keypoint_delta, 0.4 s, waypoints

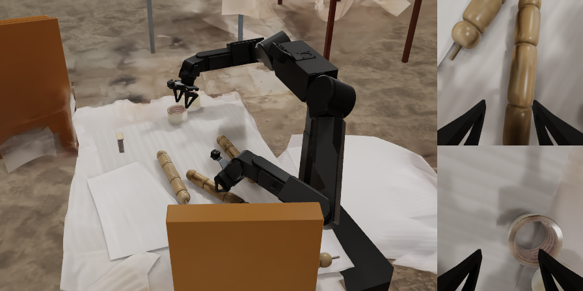R -162 1132 1993, -25 95 -20, -65 -1 76, 67. L 15 1151 1428, -40 86 32, 62 -1 79, 57. Camera 1239, 0 56 83, 100 0 0

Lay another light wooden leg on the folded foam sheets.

R500500500503500496497500503 L485504538514500507498500509
